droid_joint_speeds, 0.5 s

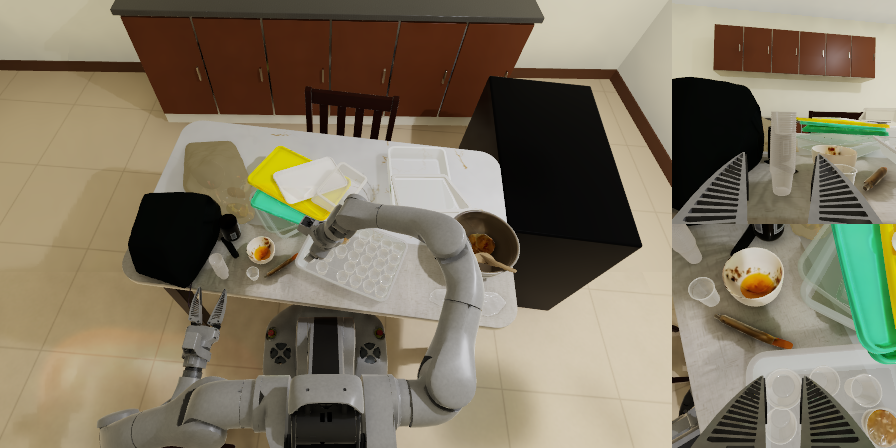R joints 21 -19 -120 -89 108 -46 -2, 532 57 92, 17 30 -94, 88 -47 1, 40. L joints 108 66 53 -79 -33 -78 38, 391 383 79, 99 -10 9, -10 -100 0, 75. Camera -97 4 1322, 52 -3 -85, -1 -100 3

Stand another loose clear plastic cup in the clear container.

[-0.12, 0.03, -0.04, 0.06, -0.07, 0.09, 0.00, 0.67, 0.00, 0.00, 0.00, 0.00, 0.00, 0.00, 0.00, 0.37]
